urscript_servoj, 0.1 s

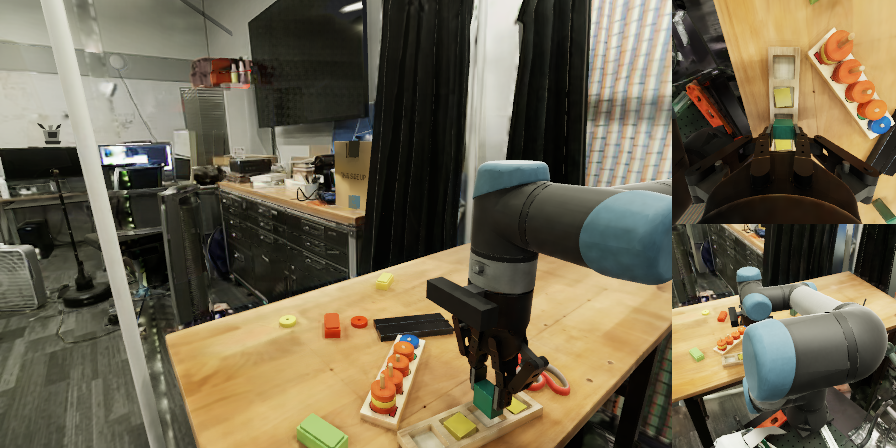R joints -198 -124 141 -107 -90 -90, 267 53 58, 0 0 -100, 95 -31 0, 30. Camera 105 467 393, 73 -64 -24, -66 -75 -3
servoj([-3.4581, -2.1651, 2.4599, -1.8675, -1.5721, -1.5749])
rq_move(166)

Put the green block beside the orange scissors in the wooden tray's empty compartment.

servoj([-3.4575, -2.1590, 2.4706, -1.8845, -1.5724, -1.5731])
rq_move(255)
